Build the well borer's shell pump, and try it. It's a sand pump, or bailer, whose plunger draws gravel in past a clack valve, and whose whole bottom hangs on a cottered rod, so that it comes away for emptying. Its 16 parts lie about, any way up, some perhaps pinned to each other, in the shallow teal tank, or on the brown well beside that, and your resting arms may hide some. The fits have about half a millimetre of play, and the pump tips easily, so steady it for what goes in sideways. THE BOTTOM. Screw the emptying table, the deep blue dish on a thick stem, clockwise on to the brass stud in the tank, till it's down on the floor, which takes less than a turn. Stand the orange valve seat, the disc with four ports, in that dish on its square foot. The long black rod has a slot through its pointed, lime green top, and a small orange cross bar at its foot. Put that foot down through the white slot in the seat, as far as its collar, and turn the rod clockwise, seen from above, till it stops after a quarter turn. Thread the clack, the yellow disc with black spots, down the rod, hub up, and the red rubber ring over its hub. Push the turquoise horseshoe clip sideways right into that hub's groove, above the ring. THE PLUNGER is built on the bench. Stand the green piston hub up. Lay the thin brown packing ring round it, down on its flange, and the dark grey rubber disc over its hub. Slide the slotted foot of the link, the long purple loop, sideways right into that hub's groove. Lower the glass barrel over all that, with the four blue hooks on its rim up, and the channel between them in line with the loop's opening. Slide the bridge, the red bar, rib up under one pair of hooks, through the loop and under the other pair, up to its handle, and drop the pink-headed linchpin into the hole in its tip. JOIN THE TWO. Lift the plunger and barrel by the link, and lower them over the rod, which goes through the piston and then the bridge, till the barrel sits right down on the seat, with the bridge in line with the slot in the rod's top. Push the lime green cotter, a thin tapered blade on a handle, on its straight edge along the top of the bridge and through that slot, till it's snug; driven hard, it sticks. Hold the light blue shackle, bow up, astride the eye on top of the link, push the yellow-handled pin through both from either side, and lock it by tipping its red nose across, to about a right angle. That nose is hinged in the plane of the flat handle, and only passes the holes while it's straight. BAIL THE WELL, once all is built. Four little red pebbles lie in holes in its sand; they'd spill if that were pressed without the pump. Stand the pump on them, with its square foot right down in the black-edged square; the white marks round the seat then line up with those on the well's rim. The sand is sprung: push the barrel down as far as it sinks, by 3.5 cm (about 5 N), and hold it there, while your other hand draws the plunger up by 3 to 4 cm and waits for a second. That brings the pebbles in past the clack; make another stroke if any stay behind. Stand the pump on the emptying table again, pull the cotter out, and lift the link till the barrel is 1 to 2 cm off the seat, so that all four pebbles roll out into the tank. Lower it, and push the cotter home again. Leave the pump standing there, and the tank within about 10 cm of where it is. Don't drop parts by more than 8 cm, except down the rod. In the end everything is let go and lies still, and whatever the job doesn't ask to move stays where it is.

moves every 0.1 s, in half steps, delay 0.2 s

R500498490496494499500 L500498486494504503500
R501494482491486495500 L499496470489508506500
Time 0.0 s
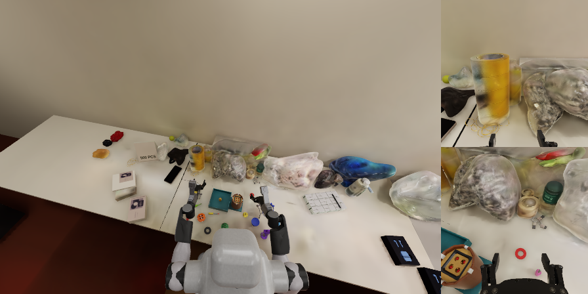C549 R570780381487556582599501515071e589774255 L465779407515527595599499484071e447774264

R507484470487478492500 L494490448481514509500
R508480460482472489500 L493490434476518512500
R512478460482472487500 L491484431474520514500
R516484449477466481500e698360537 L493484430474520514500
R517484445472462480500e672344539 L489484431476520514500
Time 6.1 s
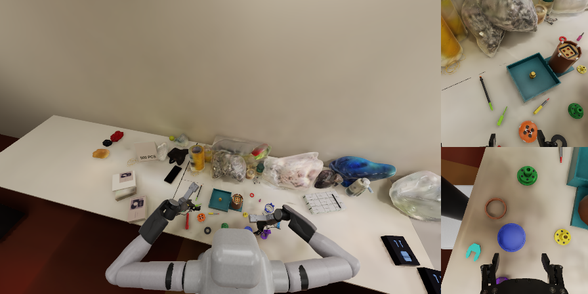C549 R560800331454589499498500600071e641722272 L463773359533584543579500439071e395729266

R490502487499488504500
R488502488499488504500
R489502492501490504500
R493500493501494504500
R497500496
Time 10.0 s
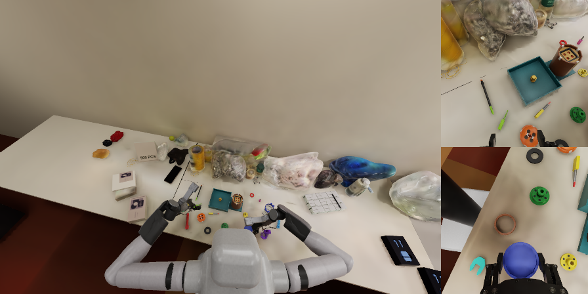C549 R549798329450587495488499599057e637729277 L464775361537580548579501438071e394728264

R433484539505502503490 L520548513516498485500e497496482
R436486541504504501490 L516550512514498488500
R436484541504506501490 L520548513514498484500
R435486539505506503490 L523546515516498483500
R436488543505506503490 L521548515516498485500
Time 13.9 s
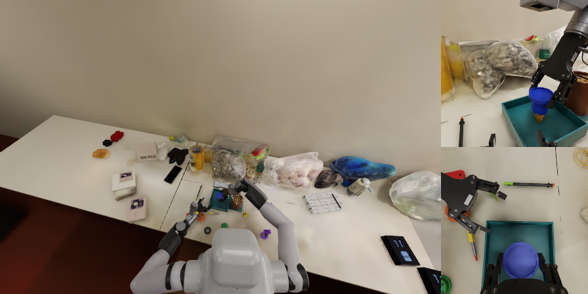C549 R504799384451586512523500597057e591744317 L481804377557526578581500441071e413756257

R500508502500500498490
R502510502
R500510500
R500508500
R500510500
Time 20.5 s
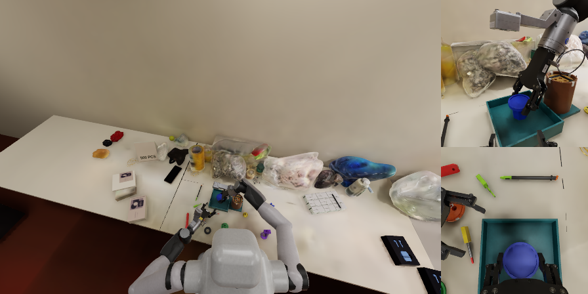C549 R504805384452587510524502597057e589745317 L490803365556525579581500442071e413755251

L522498472
L519498479
L519498477
L520498474
L515498479
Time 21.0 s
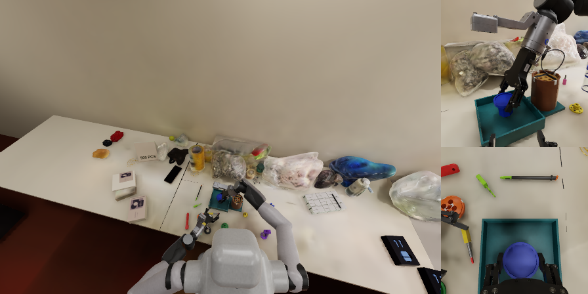C549 R504805384452587510524502597057e589745317 L496803357556526578581500442071e413754247

L514498484
L512498486
L512498486
L512498486
L512498486
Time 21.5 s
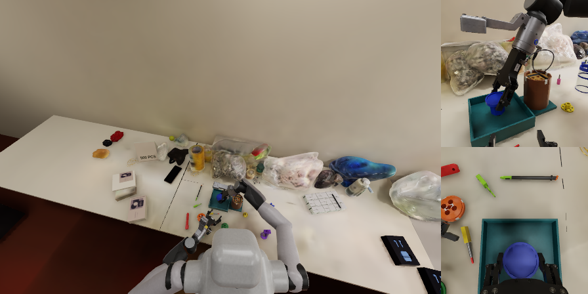C549 R504805384452587510524502597057e589745317 L498802353556526578581500442071e413754245

L507498493
L504500497
hold
hold
R498498500500500500515
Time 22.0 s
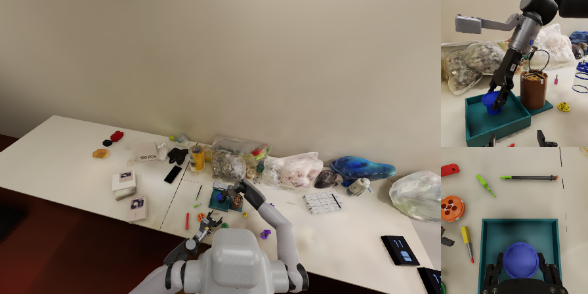C549 R504805384452587510524502597057e589745317 L500802352557526578581500442071e413754244

R498498500500500500515
R501498506502500500511
R505500507
R505500507
R505500505
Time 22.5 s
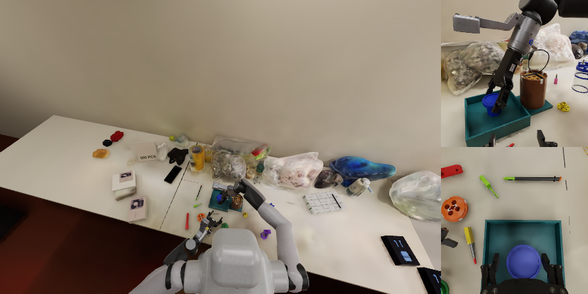C549 R503805383452587509523503597070e589745318 L500802351557526578581500441071e413754244

R505500505
R503502504502486500500
R500502502502470502500
R502504502502466500500
R500504502502466498500
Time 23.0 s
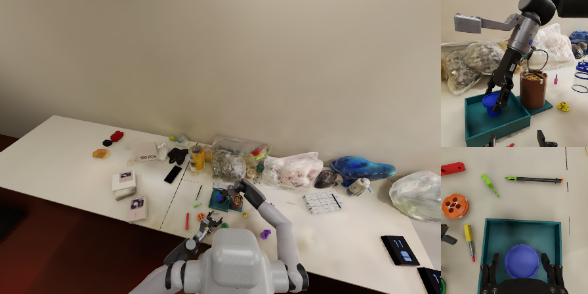C549 R504805384450586505513502599070e588743319 L500802351557526578581500441071e413754244

R498504502502466498500
R498502502502466500500
R500502502502466500500
R500504502502466500500
R498502502500480498500e470472517
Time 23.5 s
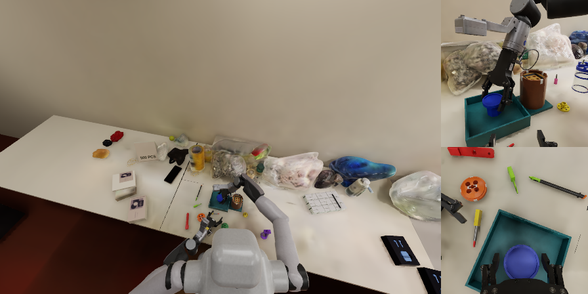C549 R504806384450586490481500598070e582737324 L500802351557526578581500441071e413754244

Re487482510
hold
hold
hold
hold
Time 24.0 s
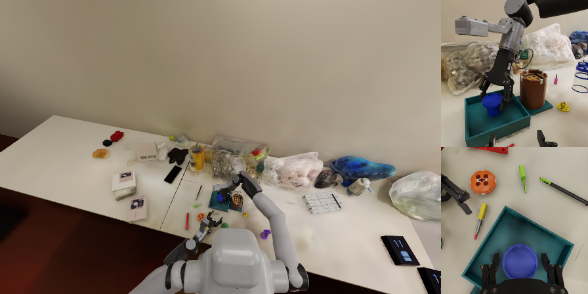C549 R504806384452587486472500596070e577733327 L500802351557526578581500441071e413754244

hold
hold
hold
R502502500
R506502499
R506502499500500500483
R504502499500500500483
R502502498500500500489
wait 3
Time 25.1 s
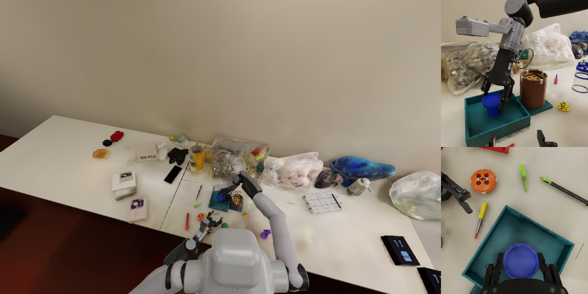C549 R504806384452587486472500596057e579733326 L500802351557526578581500441071e413754244

R500502500498516500507
R500502500498532500500
R502502500500538502500e554512485
R500502498502536502500e550512484
R504502497502534498500
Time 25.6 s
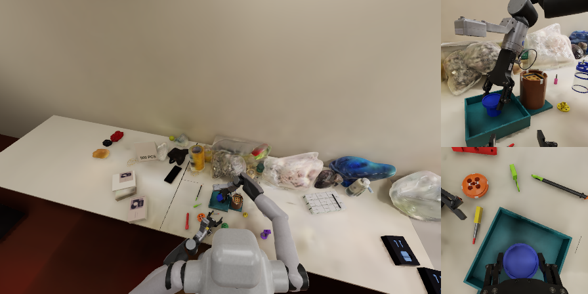C549 R504806384450586495492501600057e584736324 L500802351557526578581500441071e413754244

R502502498500536500500
R502502498498536502500
R502502498498536502500
R500502498500536500500
R500502498500536500500
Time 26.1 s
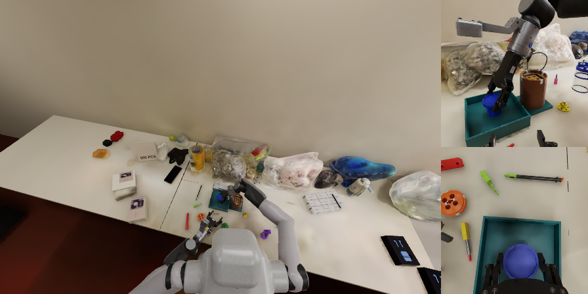C549 R504806385452587512524500597057e591742319 L500802351557526578581500441071e413754244

R500502498498538502500
R500502498498538502500
R499502496500536502500
R499502496500538502500
R499502496498538502500
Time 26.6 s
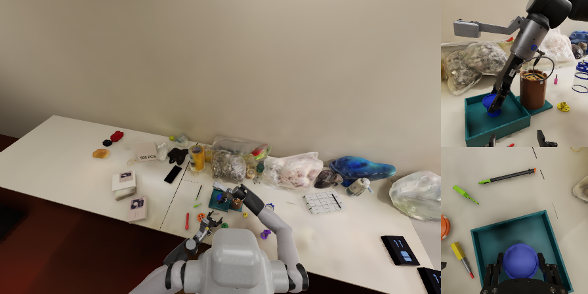C549 R505806385459587528555499584057e589752312 L500802351557526578581500441071e413754244

R497502496498538502500
R500502498500536498500
R499502496500536498500
R497502496498536500500
R498502498498538502500
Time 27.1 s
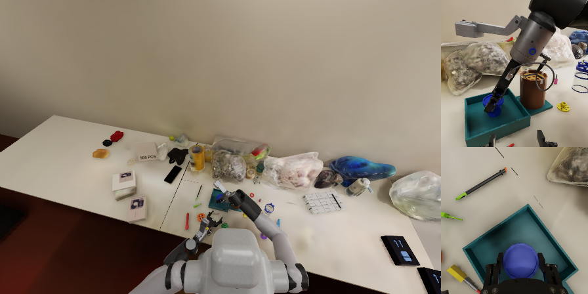C549 R505807385471587540580499560057e582760305 L500802351557526578581500441071e413754244

R498502498498538502500
R497502496498538502500e449520472
R497502496498538502500e461508484
R498502498500536500500
R498502498500536502500
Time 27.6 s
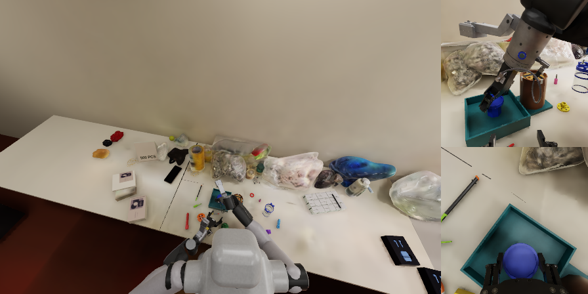C549 R505807385486587548596500529057e568766297 L500802351557526578581500441071e413754244

R498502498498536502500
R498502498498538500500e466492503
R498502498498538500500e462492500
R498500498500518500500
R495502497
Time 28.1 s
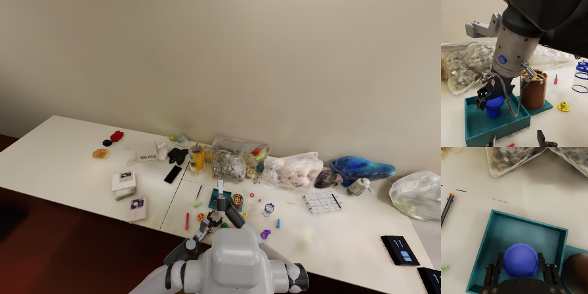C549 R506807385503586550600500496057e559766295 L500802351557526578581500441071e413754244

hold
hold
hold
R498500498498500500514
R498500498498500500514
R500500500500502500510
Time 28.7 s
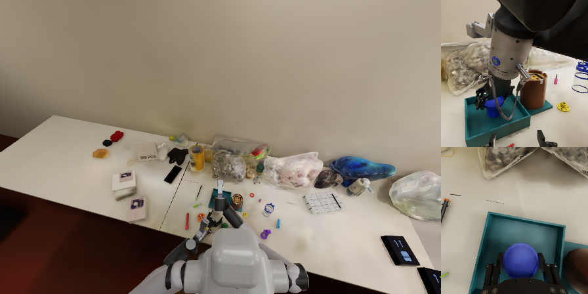C549 R505807385503587550600500494061e556766294 L500802351557526578581500441071e413754244

hold
hold
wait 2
R498498500500484500500
R498498500500468500500
R505498503502464500500
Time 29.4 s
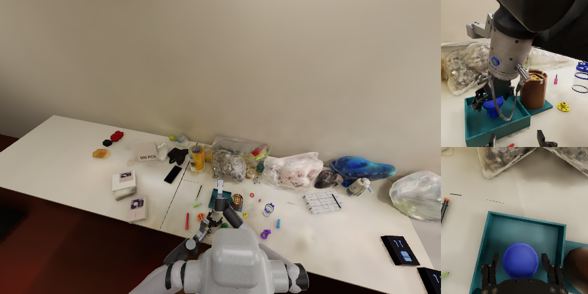C549 R504807384501587549600500498070e559766295 L500802351557526578581500441071e413754244

R505498505502464500500e577488536
R505496505502464500500e582478546
R510492511504464497500
R508494509504464497500
R507496507502464498500e572456547
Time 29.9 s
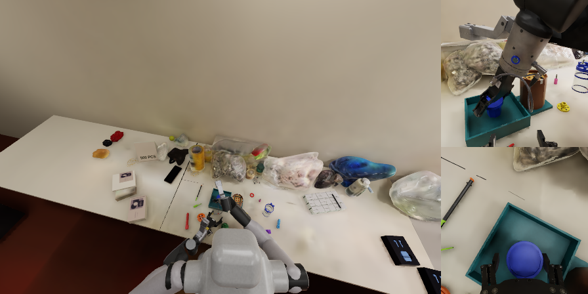C549 R504808384483587547595501531070e573763302 L500802351557526578581500441071e413754244

R509496507502464498500e575444553
R509492509504464497500
R509492509504464497500
R508494509504464497500
R508496509502464498500e544424546
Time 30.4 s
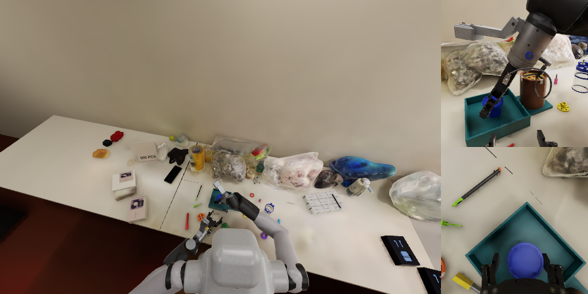C549 R503808384469587539579501561071e588752312 L500802351557526578581500441071e413754244

R509496507502464498500e538420545
R509494509504462497500
R508494509504464497500
R508496509502464498500
R508496509502464498500
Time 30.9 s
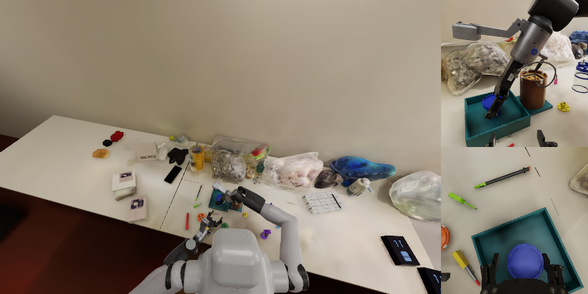C549 R503808383457587526553501585071e595736320 L500802351557526578581500441071e413754244

R508496509502464498500
R505494507502464500500
R505496507502464500500
R505498507502466498500
R501498506502466498500
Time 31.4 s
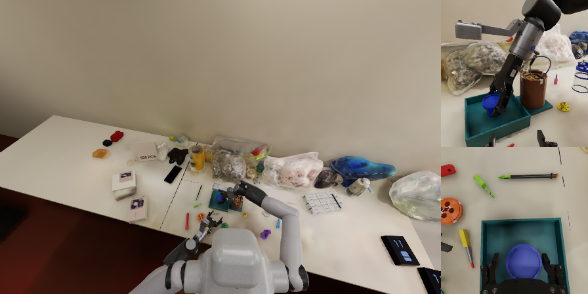C549 R504807383451586510522501598071e593726326 L500802351557526578581500441071e413754244

R501496506502464500500
R503496506502464500500
R503498506502464500500
R499498504502464500500
R501500504502464498500
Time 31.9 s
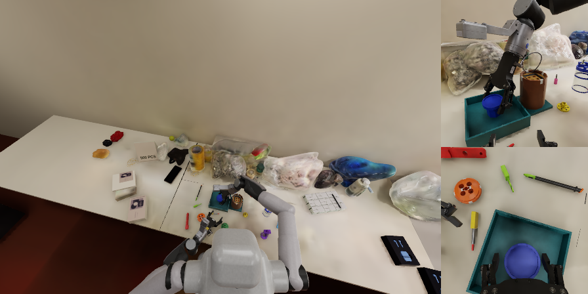C549 R504807383450586494488500599071e586722329 L500802351557526578581500441071e413754244

R501498506502480498500
R499498506
hold
hold
hold
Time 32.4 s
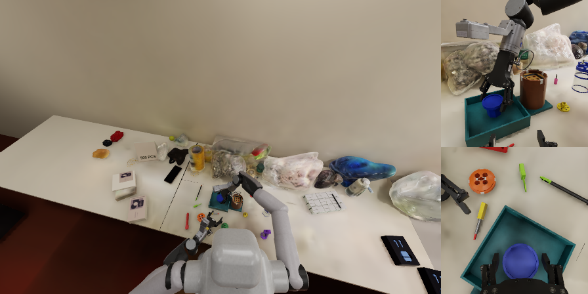C549 R504807384452587487473499596071e578721330 L500802351557526578581500441071e413754244

R502500500
R502502500
R502502500500500500483
R502502500500500500483
R502502500500500500489
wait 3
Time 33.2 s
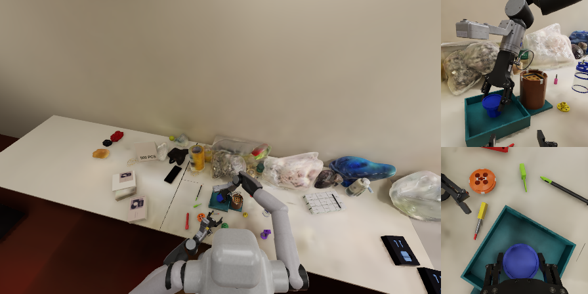C549 R504807384452587487473499596057e580721330 L500802351557526578581500441071e413754244

R502502500500516500507
R502502502500530500500
R500498500500534500500
R500498500498534500500
R500498500500534502500
R500498500500536502500
R500498498500534502500
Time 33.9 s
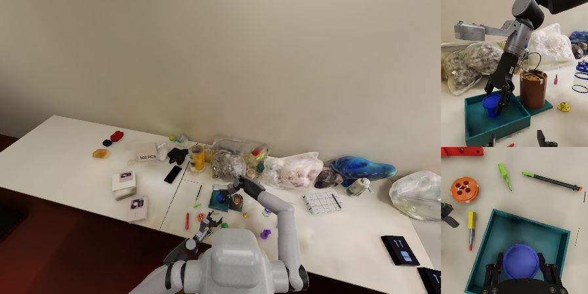C549 R504808384451587502503499600057e588723328 L500802351557526578581500441071e413754244

R500498498500534502500
R500498498498534502500
R500498498498534502500
R500498498498536500500
R500500498498536500500
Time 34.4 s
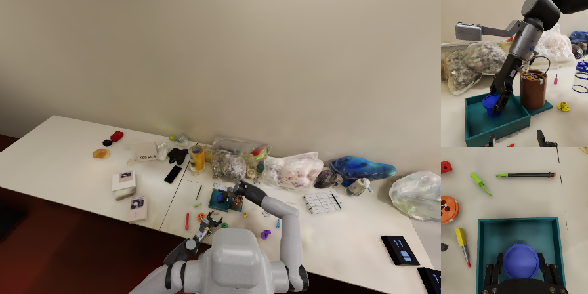C549 R504808385454587518534499594057e595729324 L500802351557526578581500441071e413754244

R498500498500534502500e502554473
R498500498500534502500e498558472
R497500496498536502500
R498500498498534502500
R498500498498534502500
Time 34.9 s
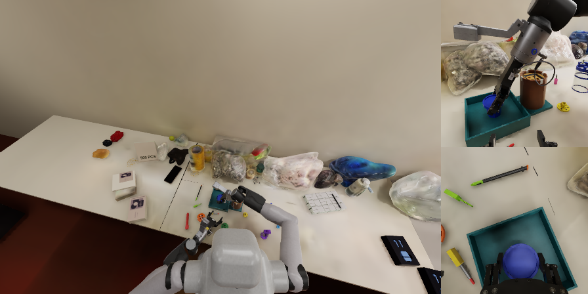C549 R505808385462587532563498578057e595740318 L500802351557526578581500441071e413754244

R498500498498536502500
R497500496498536502500e477534481
R497500496500536502500e478522487
R498500498500534500500
R496500499498534502500
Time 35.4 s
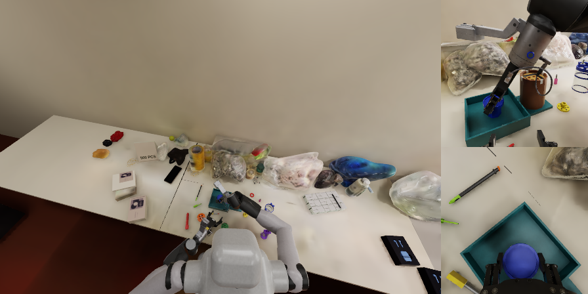C549 R505808385474587543585499553057e588751312 L500802351557526578581500441071e413754244

R496500499498534502500
R496500499500534502500
R496500499500534502500
R496500499498536502500
R498500498498536502500
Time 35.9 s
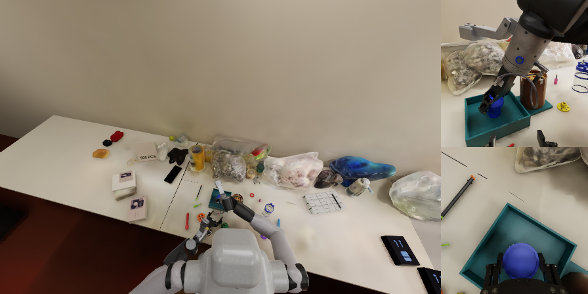C549 R505808385489586549597499525057e579757309 L500802351557526578581500441071e413754244

R496500499498536502500e462500502
R496500499498520500500e479496505
R496498501
hold
hold
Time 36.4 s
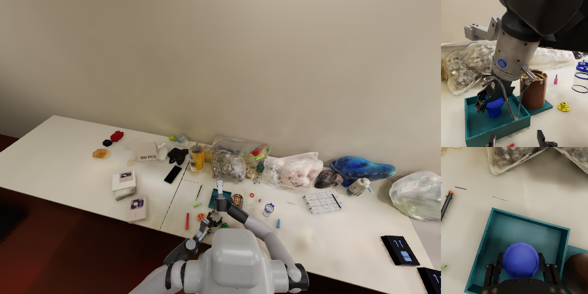C549 R505808385500587550600499502057e572759308 L500802351557526578581500441071e413754244

hold
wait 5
R498498500500500502514
R498498500500500502514
R500500500502500500510
hold
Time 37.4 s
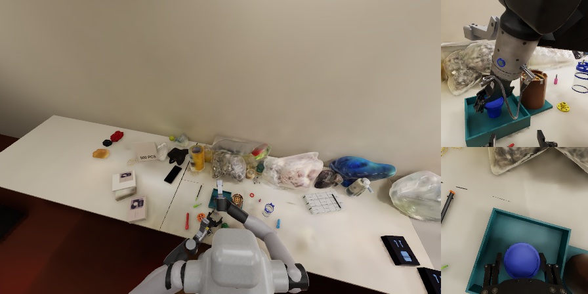C549 R505808385499587550600500503069e572758309 L500802351557526578581500441071e413754244

hold
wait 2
R503484493
R502466488
R511430494505498495500
R512412486507498495500
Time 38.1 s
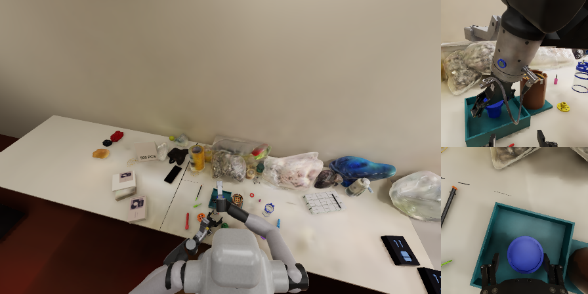C549 R504807381498588547600502502071e576751314 L500802351557526578581500441071e413754244

R512436500509498494500
R508470511508496497500
R505496503
hold
hold
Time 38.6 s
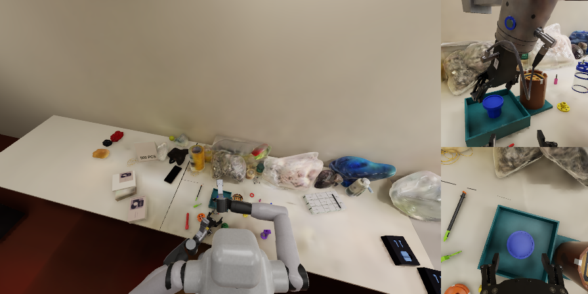C549 R505796379499587550600500503071e583730327 L500802351557526578581500441071e413754244

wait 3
L485504496498494502500
L472508492494488503500
L453516483489480506500
L438518480485474506500
L435520476485474506500
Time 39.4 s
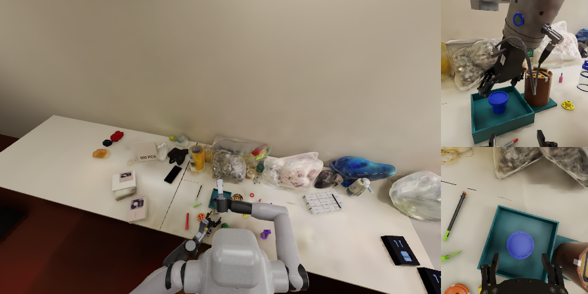C549 R505796379499587550600500503071e583730327 L494804351549530582586500449071e413753242

L435520476485474506500
L463514484490486504500
L469510487492488503500
L460512488490482504500
L459512486490482504500
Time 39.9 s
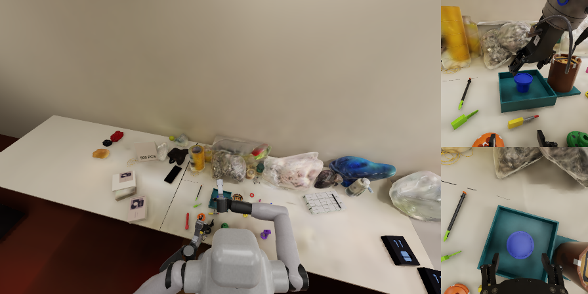C549 R505796379499587550600500503071e583730327 L481808347531541586594499467071e411748236

L478506491494492501500
L483506493494494501500
L478506491494492503500
L480506491496492503500
L485506492496492503500
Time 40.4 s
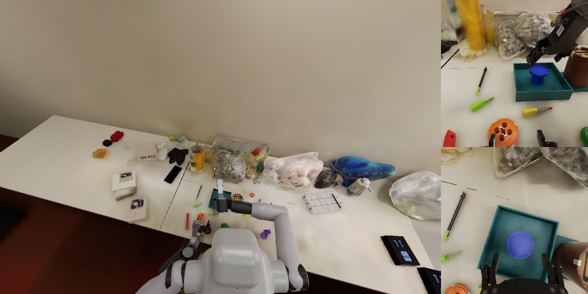C549 R505796379499587550600500503071e583730327 L474810344521547586597499477071e411747233

L485504494496494501500
L487504496496494501500
L485504496496494503500e506500489
L487504496496494501500
L491502497
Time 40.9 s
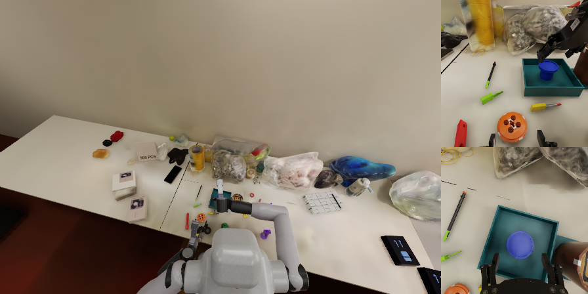C549 R505796379499587550600500503071e583730327 L470811343515550585598500483071e412746232

L496500499
hold
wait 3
L502508510
L503514522
L506522536
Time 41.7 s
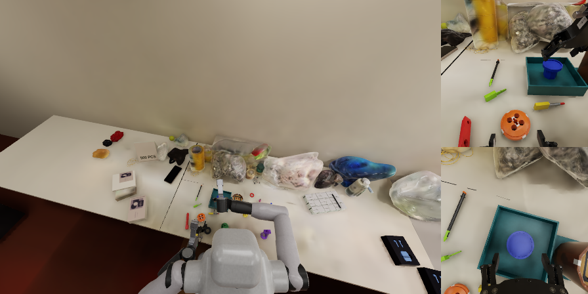C549 R505796379499587550600500503071e583730327 L469812343514551585599500484071e413748232

L507526545
L506522538
L504514528
L502508512500500500483
L501502504502500500483
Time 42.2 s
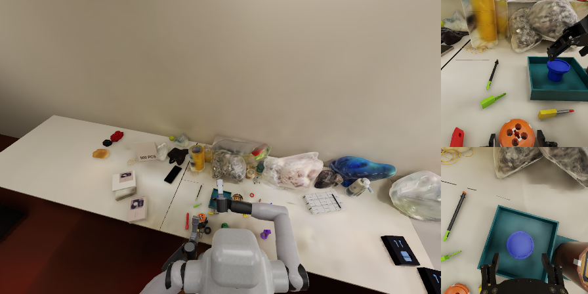C549 R505796379499587550600500503071e583730327 L470817352514551585599500484071e416753235

L502502500500500500489
L502502500500500500493
L502502500500500500493
L502502500500500500493
L500488500
L500472500
L500444502
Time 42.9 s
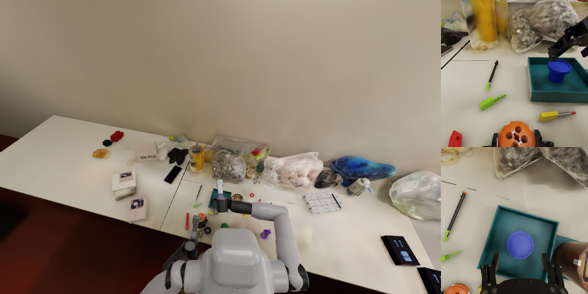C549 R505796379499587550600500503071e583730327 L470816352513551585599500484062e416754236

L500428502
L500450502
L500480502
hold
L498496502
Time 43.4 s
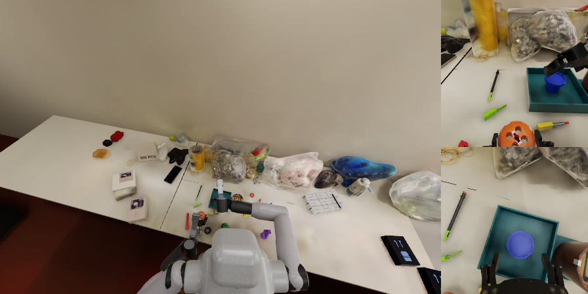C549 R505796379499587550600500503071e584730327 L470806352513550585599500484062e414751236

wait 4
R510488496504496501500 L509492507500508500490
R519474493509490503500 L518484511500516500490
R533456489515480506500e572454496 L528466524502526502490
R542444485519474507500e593442489 L535458531504534501490
R553446491521474505500 L536454537505538503490
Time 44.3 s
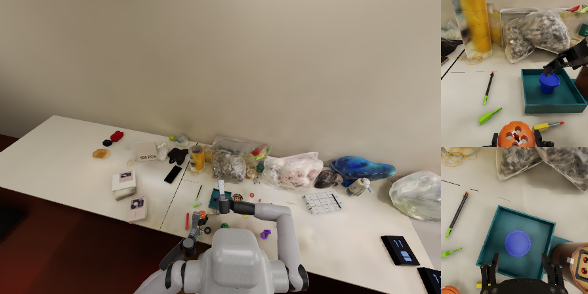C549 R508791377492584554599503511071e592727325 L474803354523551583596500473062e411749239

R551458492519472505500 L536460537505538503490
R551476492517472505500 L537464541504536501490
R554488495517472503500 L533474543502536502490
R556504495515472504500 L534480545502536502490
R556514495515472504500 L532484548503536504490
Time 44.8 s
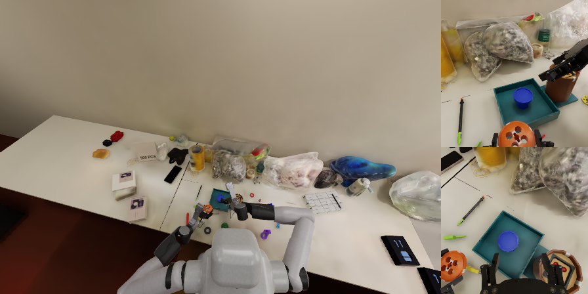C549 R519781375471572563592503538071e614718316 L485794362550549571581501442062e405746252

R558526495512472502500 L534492549502536502490
R558536493512472500500 L537494553502536500490
R540526498506486499500 L537500553500536500490
R522516500 L539502552500536500490
L539508551500534498490
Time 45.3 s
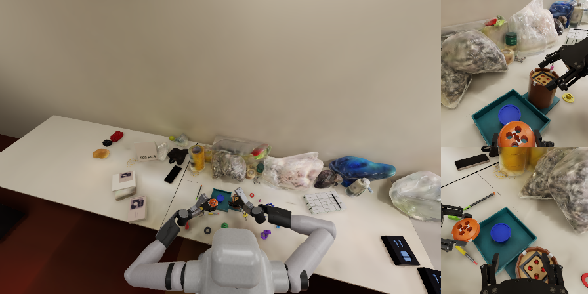C549 R530786374455564562581500559071e629715303 L495794372571550549556501417062e407749269

L536512547500530498490
L524510537500520498490
L519508529500516498490
L518510521500516500490
L517510519500514500490
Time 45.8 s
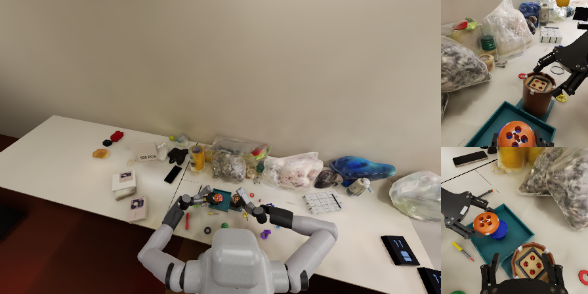C549 R531786374454564562580500559071e630715302 L503796380582549530534500406062e415752286

L515506518498512500490
L510504511498506500490
L505506507
L502514502
L502516500
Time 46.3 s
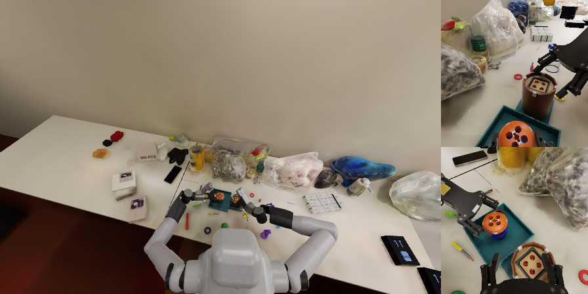C549 R531786374454564562581500559071e630715302 L506798383584550523527499404062e420752293

L502516500
L502516500
L502510500
L502504500
hold
